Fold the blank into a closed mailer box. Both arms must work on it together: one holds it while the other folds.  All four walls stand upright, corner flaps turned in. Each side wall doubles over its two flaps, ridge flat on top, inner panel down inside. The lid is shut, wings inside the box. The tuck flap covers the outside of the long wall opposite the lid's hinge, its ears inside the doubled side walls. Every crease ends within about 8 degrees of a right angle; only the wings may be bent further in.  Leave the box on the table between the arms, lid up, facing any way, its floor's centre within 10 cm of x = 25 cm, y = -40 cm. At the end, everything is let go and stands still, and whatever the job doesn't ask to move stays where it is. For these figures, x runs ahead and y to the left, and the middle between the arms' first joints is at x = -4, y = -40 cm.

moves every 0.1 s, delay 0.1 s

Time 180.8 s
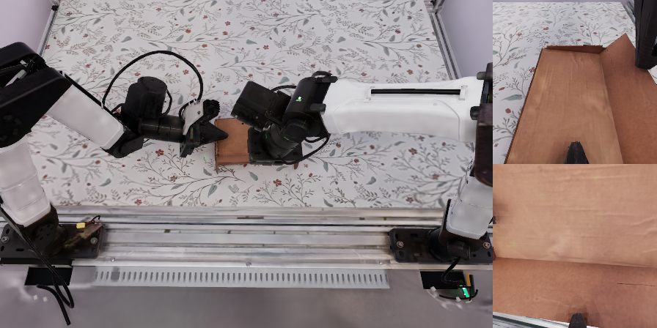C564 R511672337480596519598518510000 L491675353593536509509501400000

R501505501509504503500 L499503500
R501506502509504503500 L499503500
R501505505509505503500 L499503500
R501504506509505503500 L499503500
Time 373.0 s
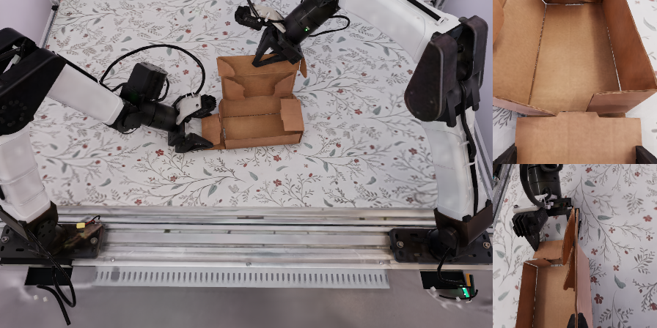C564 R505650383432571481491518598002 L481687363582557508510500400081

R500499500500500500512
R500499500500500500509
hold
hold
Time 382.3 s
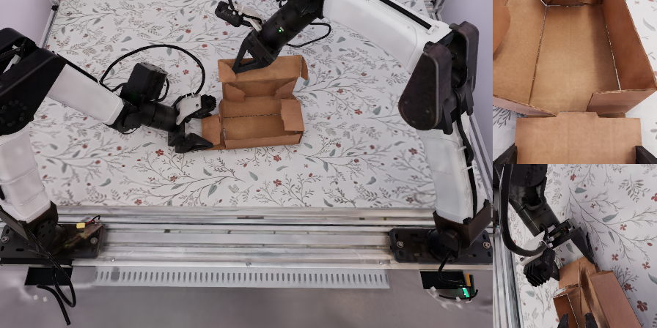C564 R495648377433572484526544586013 L481687363582557508510500400081

R501505500
R502504500
R502503500
R501502500
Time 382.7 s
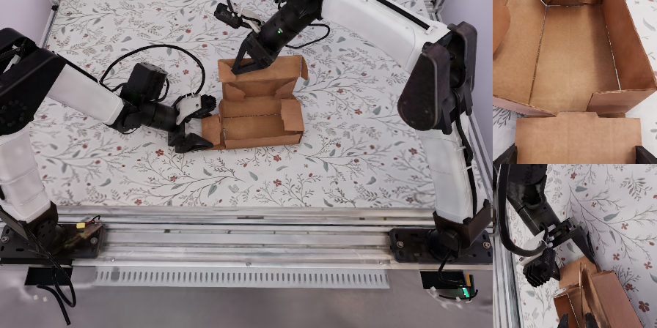C564 R495649377433572483526544586013 L481687363582557508510500400081

R501501501
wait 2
R499501502
R497501502
R496502503
R494502503
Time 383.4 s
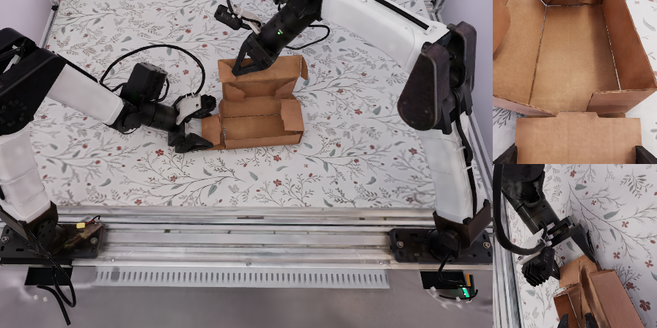C564 R495650377433573483527545585013 L481687363582557508510500400081

R493500504
R492497504
R491494504
R491493503
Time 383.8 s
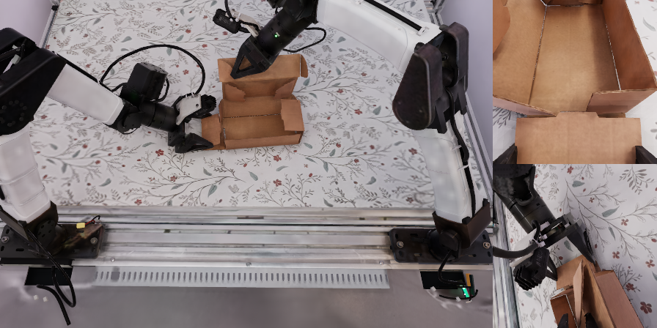C564 R494652377434573482527546585013 L481687363582557508510500400081

R493493503
R494494502
R496494502
R497494502
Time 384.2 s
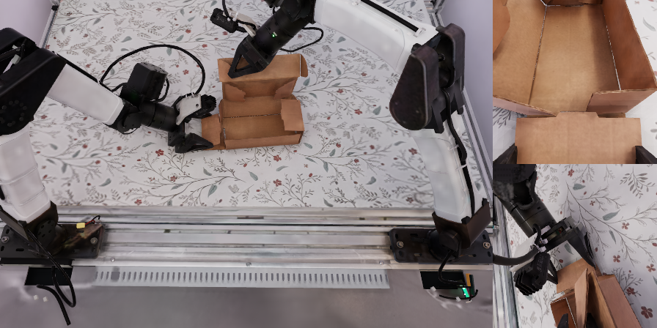C564 R493652378434573482527545585013 L481687363582557508510500400081

R497494502
R497494502
R497495502
R498496501
hold
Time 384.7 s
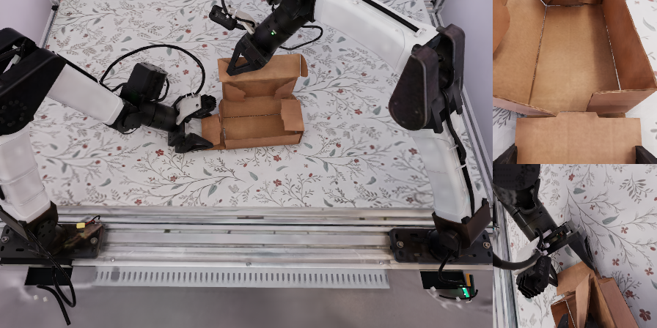C564 R492651378433572483526544586013 L481687363582557508510500400081

hold
hold
hold
hold
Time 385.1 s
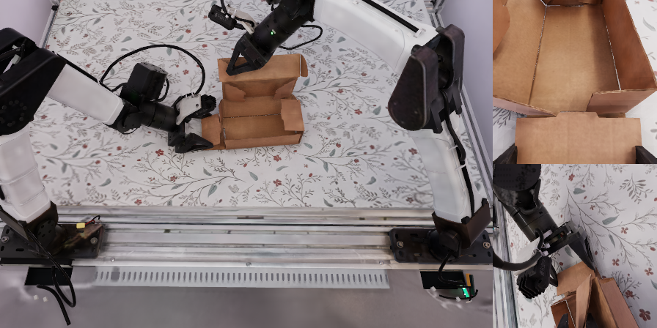C564 R492651378433573483527544586013 L481687363582557508510500400081

hold
hold
R500500500500500500486
R500500499500500500486
R500500500500500500494
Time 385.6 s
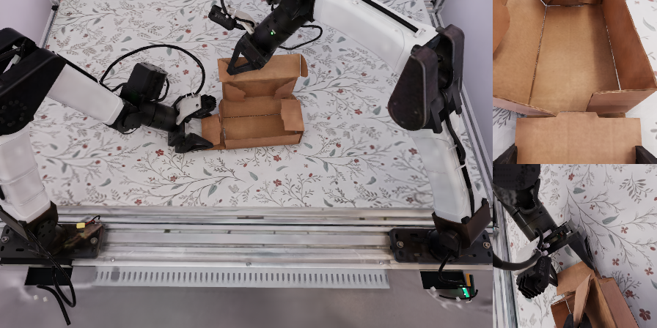C564 R492651378433573483527544586003 L481687363582557508510500400081

hold
R500500499501505498500
R499499498503509496500
R499499496504514493500
